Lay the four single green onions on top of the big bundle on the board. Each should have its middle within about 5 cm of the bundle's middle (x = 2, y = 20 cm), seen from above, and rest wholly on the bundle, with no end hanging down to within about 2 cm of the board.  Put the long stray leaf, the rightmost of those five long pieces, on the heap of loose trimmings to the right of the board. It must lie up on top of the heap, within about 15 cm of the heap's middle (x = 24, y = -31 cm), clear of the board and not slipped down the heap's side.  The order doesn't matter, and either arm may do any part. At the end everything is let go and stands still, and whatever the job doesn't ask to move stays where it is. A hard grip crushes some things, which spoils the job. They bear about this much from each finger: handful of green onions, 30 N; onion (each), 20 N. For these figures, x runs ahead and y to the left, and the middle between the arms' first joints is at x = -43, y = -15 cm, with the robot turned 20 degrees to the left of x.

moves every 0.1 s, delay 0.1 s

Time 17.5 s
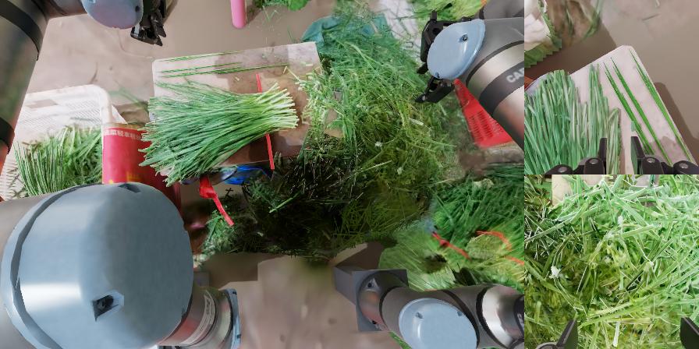C577 R609642343500600500520500598088 L436634376491599511526492596024

L515557586492465491500
L513550575493470492500
L512544564494473493500
L509534548495480495500
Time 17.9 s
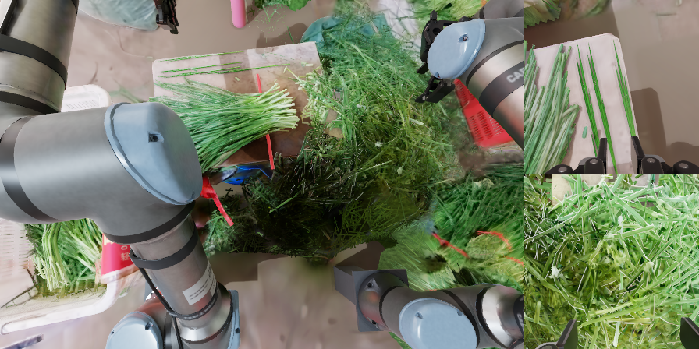C577 R609641343500600500520500598088 L439647396497600503498497600024

L507526536497485496500
L505517523498490497500
L503510513499494498500
L502506507499497499500
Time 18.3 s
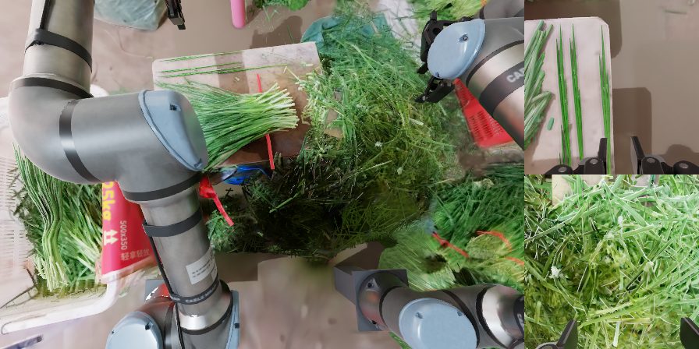C577 R609641343500600500520500598088 L440653405500600500485500599024

L501503503
L501502502
hold
hold
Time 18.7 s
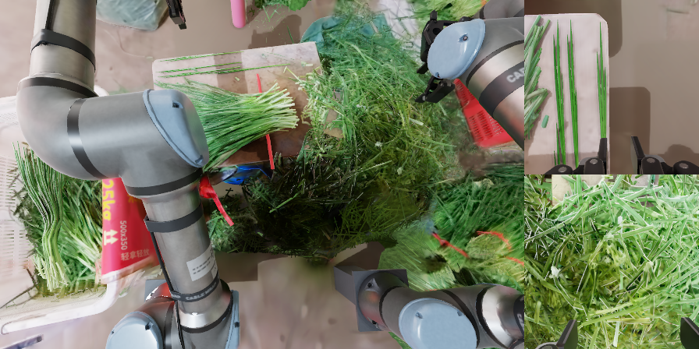C577 R609641344500600500520500598088 L440653405500600500484500599024

hold
hold
hold
hold
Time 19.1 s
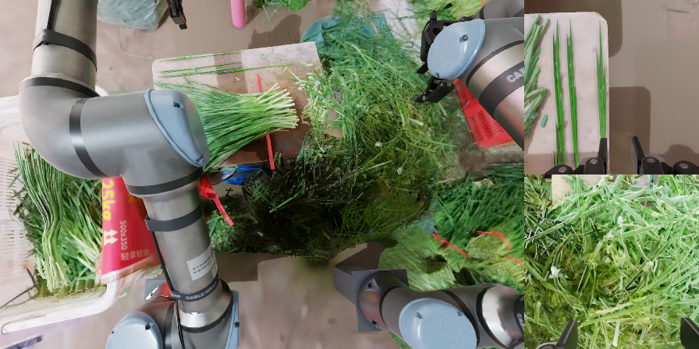C577 R609642344500600500520500598088 L441654405500600499484501599024

L502504498500500500491
L503508496500500500491
L509521492500500500491
L513531488
L517542486501499500500
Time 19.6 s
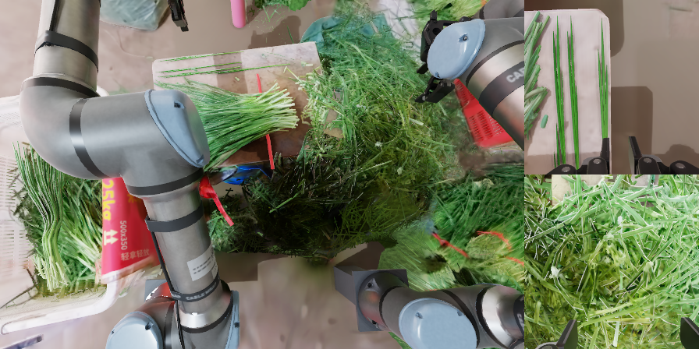C577 R609642344500600500520500598088 L442657404500600499484501599015

L520551484
L517551486
L513548489
L508538493
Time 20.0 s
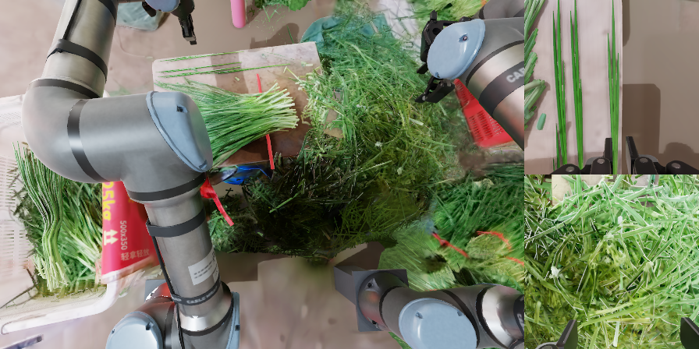C577 R609642344500600500520500598088 L446669401500600499484501599015

L504529496
L502519498
L501513499
L500508499
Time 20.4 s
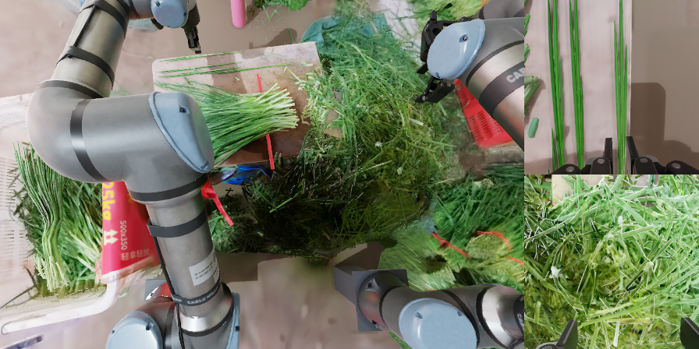C577 R609642344500600500520500598088 L447676400500600500483500599015

L500504499
L500502499
hold
hold
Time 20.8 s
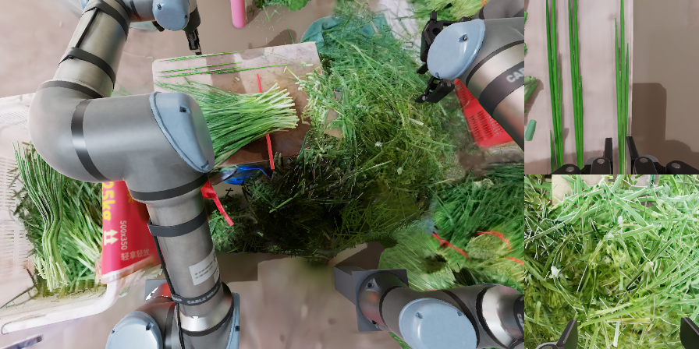C577 R609642344500600500520500598088 L447676400500600500483500599015

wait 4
L500504502
L499509504
L499515505
L499520506
L499518505
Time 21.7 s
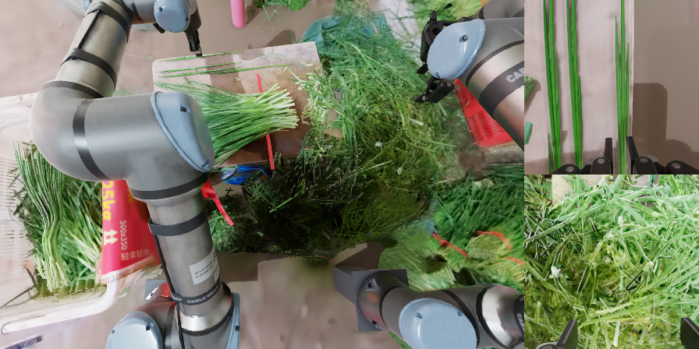C577 R609642344500600500520500598088 L447679400500600500483500599015

L499515504
L499512502
L499510502
L500507501
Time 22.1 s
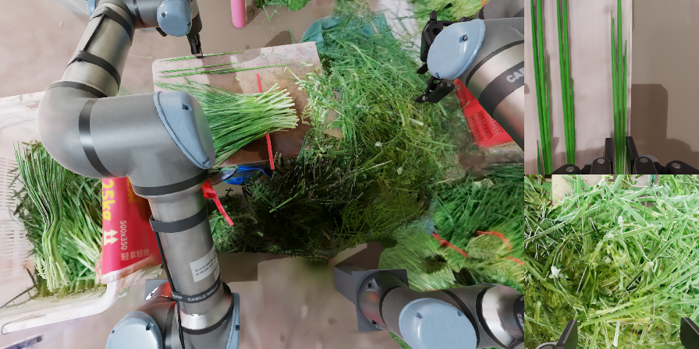C577 R609642344500600500520500598088 L447682401500600500483500599015

L500505500
L500504500
L500503500
L500502500
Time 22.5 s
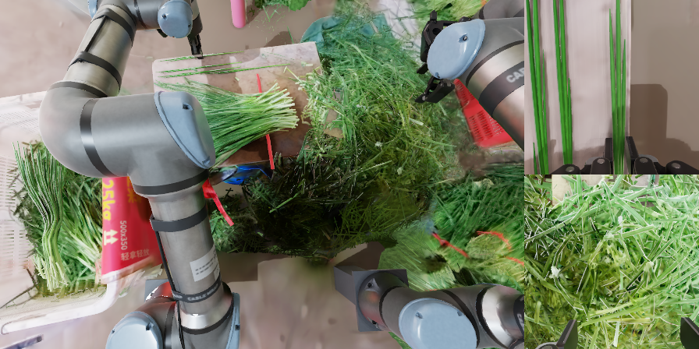C577 R609642343500600500520500598088 L447683401500600500483500599015

L500502500
L500502500
L500502500
L500498499
L500494499
L500495499
L500495499
L500496500
L499497500
L499498501
L499498501
L499499501
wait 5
L500500500500500500491
L499500500500500500491
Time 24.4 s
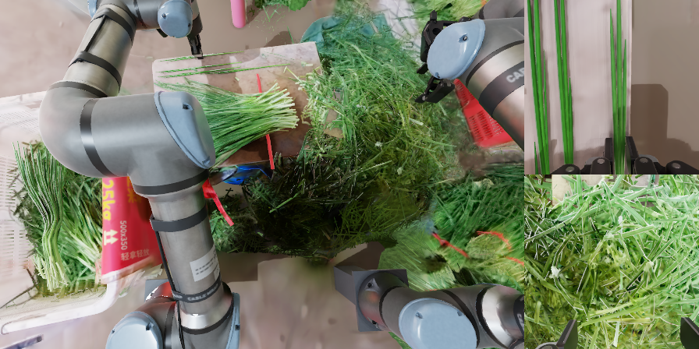C577 R609642343500600500520500598088 L447683401500600500484500599015

L500500500500500500491
hold
L500494500
L500488500
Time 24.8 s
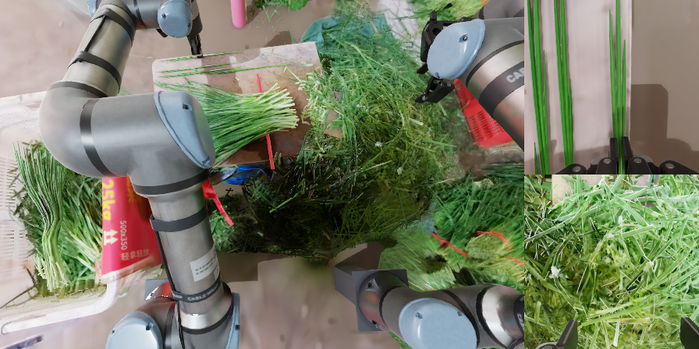C577 R609642343500600500520500598088 L447683401500600500484500599007

L500472500
L500455501
L501440496
L503431491
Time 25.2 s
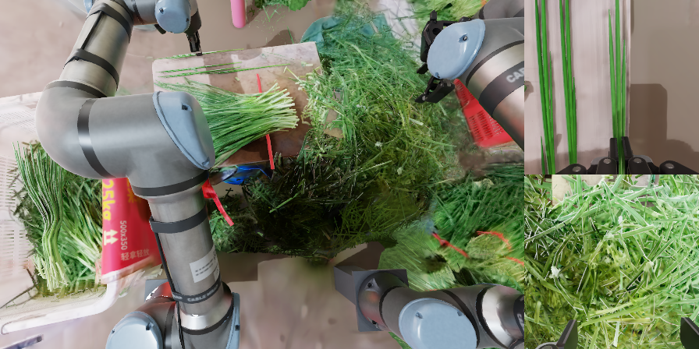C577 R609642343500600500520500598088 L447677401500600499483501599007

L505436483
L508444476
L508459475
L509473476
